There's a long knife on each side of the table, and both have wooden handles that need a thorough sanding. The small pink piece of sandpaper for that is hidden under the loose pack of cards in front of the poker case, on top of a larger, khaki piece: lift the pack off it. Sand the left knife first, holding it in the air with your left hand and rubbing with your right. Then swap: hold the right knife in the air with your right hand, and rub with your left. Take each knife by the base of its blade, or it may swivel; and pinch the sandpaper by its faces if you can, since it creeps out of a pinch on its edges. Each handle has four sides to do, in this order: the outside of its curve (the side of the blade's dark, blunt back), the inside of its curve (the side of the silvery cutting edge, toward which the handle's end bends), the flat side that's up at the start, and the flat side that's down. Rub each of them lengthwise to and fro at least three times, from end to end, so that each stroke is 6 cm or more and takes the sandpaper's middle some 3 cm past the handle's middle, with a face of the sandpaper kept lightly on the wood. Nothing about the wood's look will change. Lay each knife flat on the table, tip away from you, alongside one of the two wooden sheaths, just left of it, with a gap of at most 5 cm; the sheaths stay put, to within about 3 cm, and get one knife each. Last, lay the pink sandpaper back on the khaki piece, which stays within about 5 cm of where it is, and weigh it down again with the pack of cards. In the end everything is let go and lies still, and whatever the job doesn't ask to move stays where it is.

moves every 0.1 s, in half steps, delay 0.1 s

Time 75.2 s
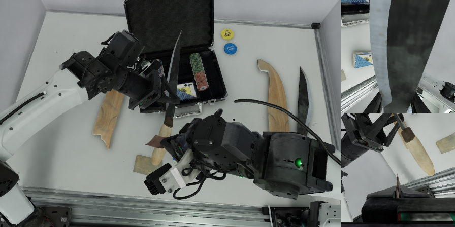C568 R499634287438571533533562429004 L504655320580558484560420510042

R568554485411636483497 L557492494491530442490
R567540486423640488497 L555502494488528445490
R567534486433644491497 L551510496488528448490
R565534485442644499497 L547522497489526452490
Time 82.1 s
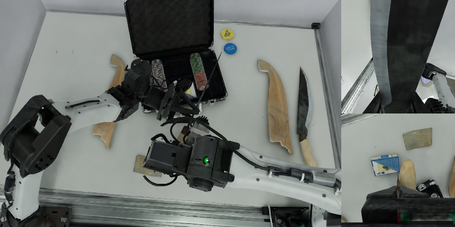C568 R510668292494592539408479534004 L518671317590510458519403517042

R519460567549510490497
R513464554540508495497
R484494500499500508497
R458522446461490522497
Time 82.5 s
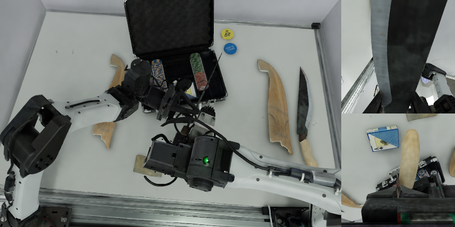C568 R513665298500584554408479533004 L518671317590510458519403517042

R444530419443486529497
R435530409436484535497
R437518415442486533497
R441510422447486531497
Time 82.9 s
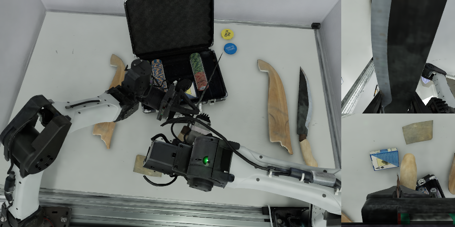C568 R508669288490594531409479534004 L518671317590510458519403517042

R448502437458488527497
R454498450468490524497
R486490509506500508497
R517482564540510492497
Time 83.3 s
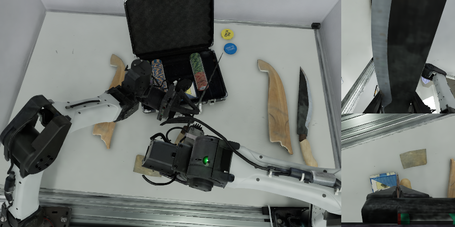C568 R504670281482597516409478535004 L519671317590510458519403517042

R531472591560516484497
R539464603570518481497
R534458594564516483497
R530456584558514486497
